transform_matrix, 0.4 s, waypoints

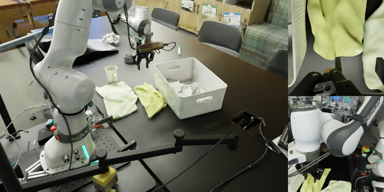R 527 319 200, 0 1 -100, -99 16 0, 51. Camera -144 -734 879, 44 69 -58, 84 -54 0
matrix: -0.158 -0.987 -0.002 0.527 -0.987 0.158 0.013 0.319 -0.013 0.004 -1.000 0.200; gripper: 0.051

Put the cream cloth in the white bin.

matrix: -0.163 -0.987 -0.006 0.411 -0.987 0.163 0.000 0.373 0.001 0.006 -1.000 0.114; gripper: 0.073
